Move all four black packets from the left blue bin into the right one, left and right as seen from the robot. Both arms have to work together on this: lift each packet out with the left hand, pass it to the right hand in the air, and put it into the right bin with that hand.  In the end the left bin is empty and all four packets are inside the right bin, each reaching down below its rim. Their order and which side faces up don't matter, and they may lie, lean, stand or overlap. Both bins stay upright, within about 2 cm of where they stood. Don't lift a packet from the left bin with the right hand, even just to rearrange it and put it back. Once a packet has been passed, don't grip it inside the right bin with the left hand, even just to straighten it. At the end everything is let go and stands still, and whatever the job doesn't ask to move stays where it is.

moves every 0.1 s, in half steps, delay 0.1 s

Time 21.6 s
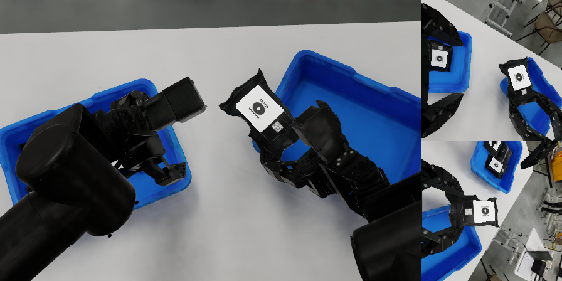C569 R528717338465572560580489559072e574655222 L479712336528589535548519414101e419646250

R540508521490552507490 L469526488499444490500
R538508521490554507490 L471526488499444490500
R536510522490554507490 L471528488497444488500
R536510522491554509490e490500535 L467528488497444488500
R546510525492550505490 L467528488499444488500
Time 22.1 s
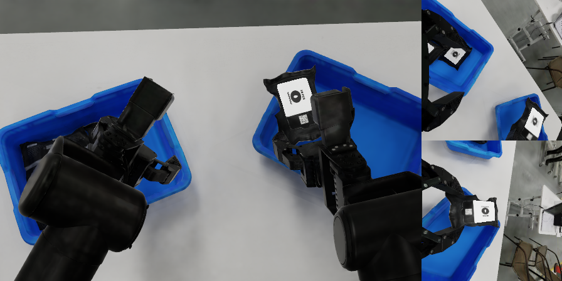C569 R538721342493577564599497514072e560657224 L470717336514587547584514448096e435656236

R548518525492546501490 L467530486499444488500
R538524523492544503490 L469532486497444488500
R531534520494536502490 L467530490497446490494
R527540518494532502490 L454528495499444492494
R515562509496520502490 L454532495499446492494
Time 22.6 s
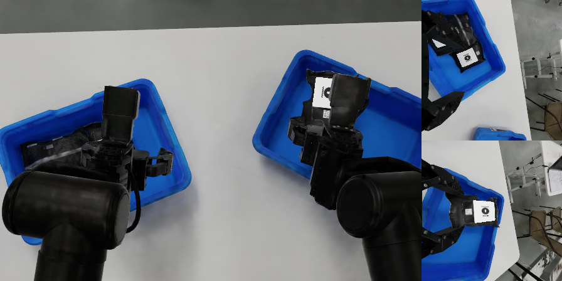C569 R548728346515581556597499475072e560657233 L462723335498586551600506494094e449658229

R505576508500508502490 L451540491498450494500
R500582498e516494529 L464546494498458494500
R500576498e518494535 L472550498500466494500
R508560501 L478562504500478496500
R502546500 L485570511498488498500
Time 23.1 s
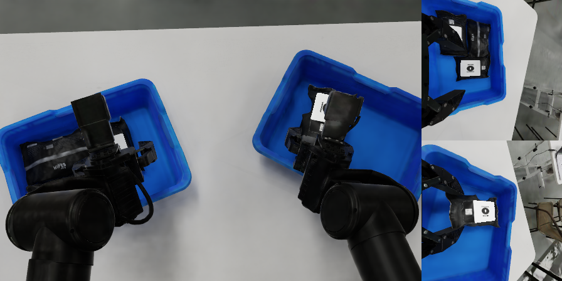C569 R550747346517582555595501469072e562656239 L453733335484586548595500532089e447658229

R498522502 L493560511e470496532
R496506502e519496517 L497544512e464494529
R496496506e521496513 L486526505
R508496505 L494508500
R502496504
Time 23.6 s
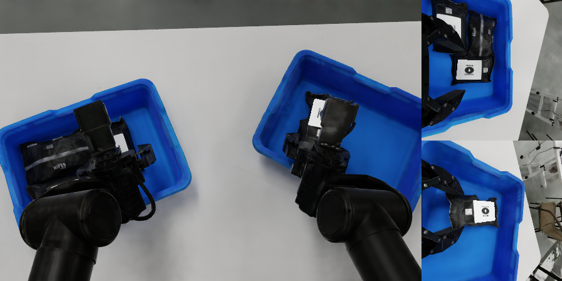C569 R549752346517582554595501469072e563655242 L452744337482587546594500535089e444657234

R502498502
hold
hold
hold
hold
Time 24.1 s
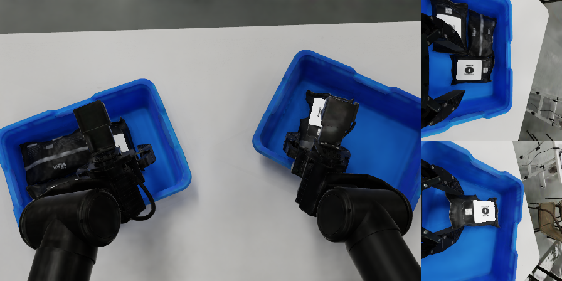C569 R549751346517582555595500469072e563655243 L452744337482587546594500535089e443657234

hold
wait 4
R500500500500500498521 L496512506
R500498500500500498521 L493524513
R498498500500500500518 L489530517
R498498500500500500508e523496510 L491530519e479490538
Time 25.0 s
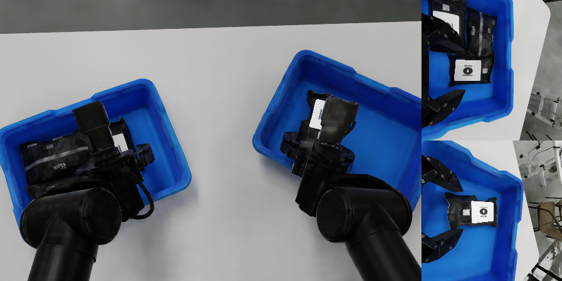C569 R550751346518582555595500469088e564655243 L451747339482587546594500535089e443657236

R498496496e529496508 L495524516e474490534
R506490496 L489518513
R498492496 L495508508
R497500492
R499504492
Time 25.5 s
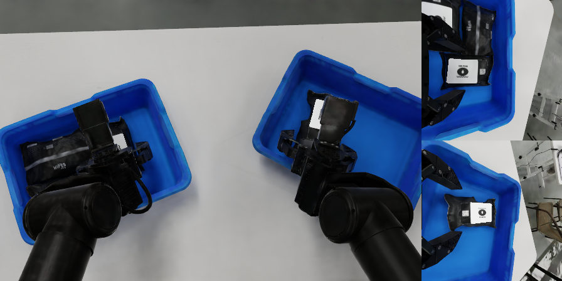C569 R549749347518581555595499469092e567654243 L450752341482587546594500535089e440655242

R499504492
R500504494
R500504494
R500502496
hold
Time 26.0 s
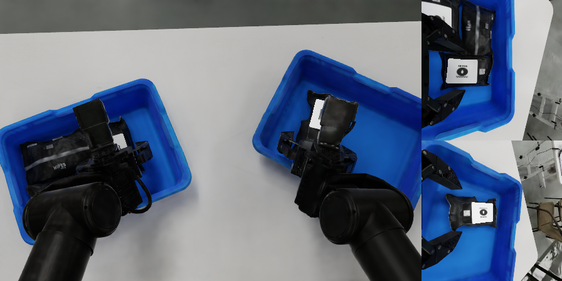C569 R549750346518582555595500469092e567654243 L449752342482587546594500535089e440655242

hold
hold
hold
R498474496500496500500 L502500500500500500479
R498446494500490500500 L502500500500500500479
R500422496504486500500 L502498500500500500467
